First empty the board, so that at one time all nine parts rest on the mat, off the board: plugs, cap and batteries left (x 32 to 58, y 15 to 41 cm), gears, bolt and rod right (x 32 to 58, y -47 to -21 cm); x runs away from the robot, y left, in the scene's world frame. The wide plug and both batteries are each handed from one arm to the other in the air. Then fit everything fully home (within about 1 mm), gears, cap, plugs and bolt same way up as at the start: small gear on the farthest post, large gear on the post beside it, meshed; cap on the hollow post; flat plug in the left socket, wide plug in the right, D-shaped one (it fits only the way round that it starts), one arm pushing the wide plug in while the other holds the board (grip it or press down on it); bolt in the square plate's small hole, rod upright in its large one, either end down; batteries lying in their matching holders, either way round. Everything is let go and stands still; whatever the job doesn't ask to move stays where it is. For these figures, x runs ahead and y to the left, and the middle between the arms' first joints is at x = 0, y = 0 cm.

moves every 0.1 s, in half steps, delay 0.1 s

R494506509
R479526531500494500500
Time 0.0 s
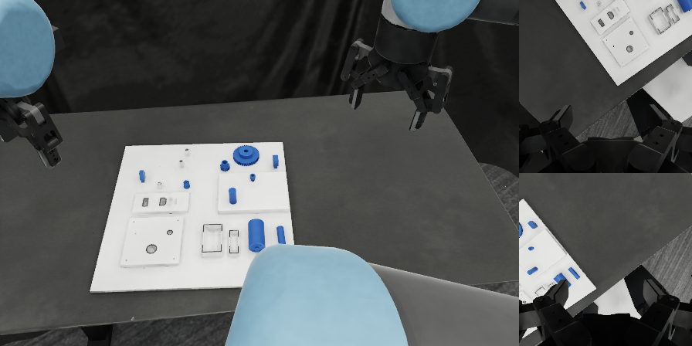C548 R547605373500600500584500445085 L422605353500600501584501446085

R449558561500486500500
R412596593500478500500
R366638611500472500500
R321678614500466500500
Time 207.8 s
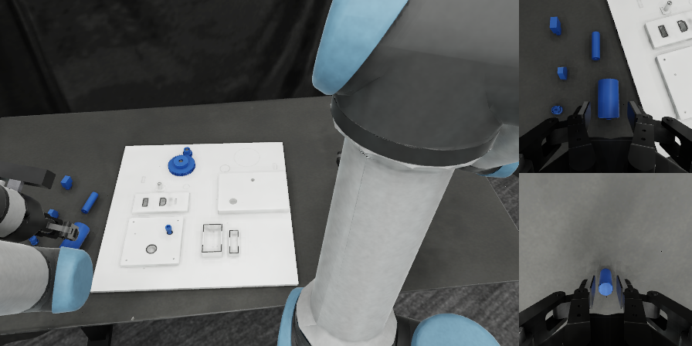C548 R555672394499600500598501478026 L408666362510591541598499478044

R500500500500500498474
R500500500500500500474
R500502500500500500478
R500502500500500500482
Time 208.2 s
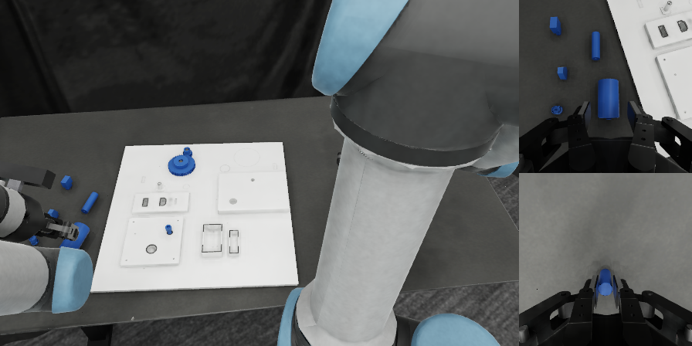C548 R555672394500600500598500478016 L408666362510591541598499478044

R500502500500500500485
R498502498500500500485
R498502498500500500485
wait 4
R500488498
R500476498
R500466498
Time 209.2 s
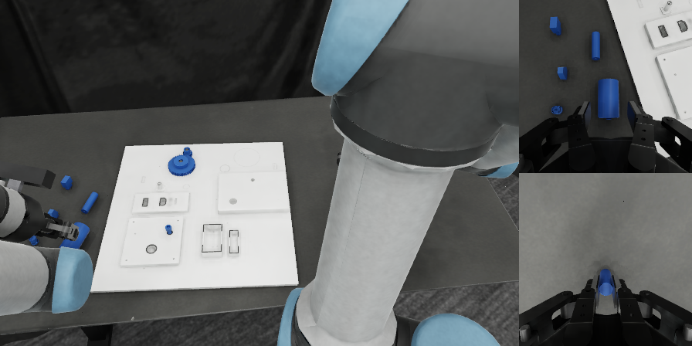C548 R555672394500600501598500478014 L408666362510591541598499478044

R500460500
R500468502
R502476502
R502484502
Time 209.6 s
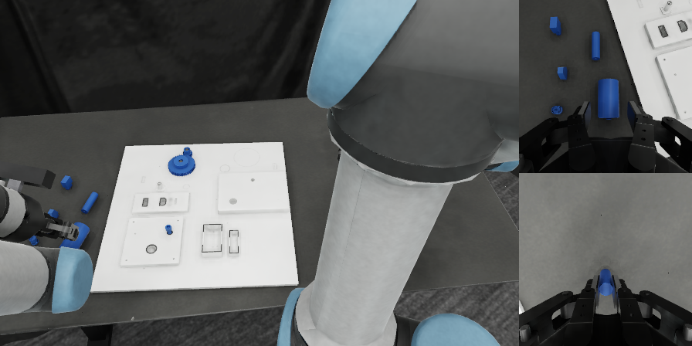C548 R554668394500600500598500478014 L408666362510591541598499478044

R502490502
R502492502
R502494502
R502496502
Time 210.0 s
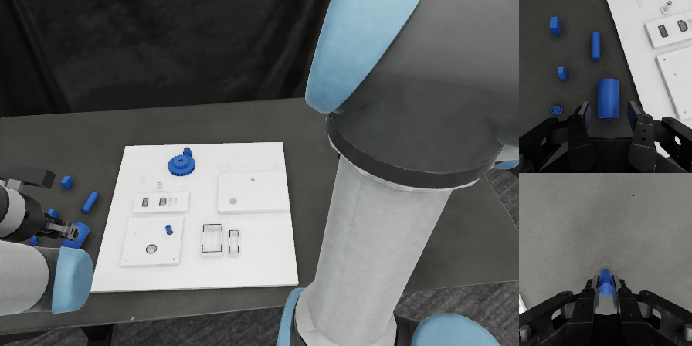C548 R554667394500600500598500478014 L408666362510591541598499478044

hold
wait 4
R489500502
R464498508498500502490
R424496516
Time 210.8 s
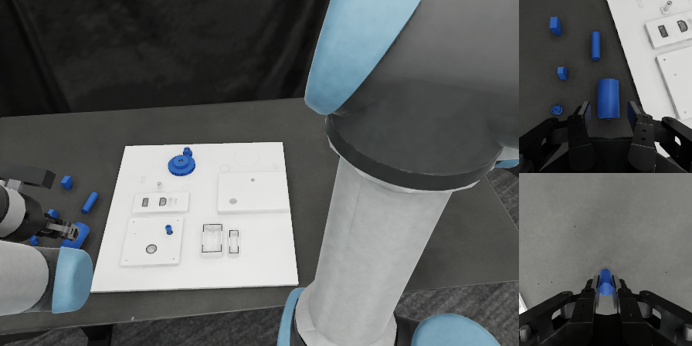C548 R554667394500600501598500478014 L408666362510591541598499478044

R375494520496500501490
R322490519494500501490
R273488511492500499490
R229488495490500498490
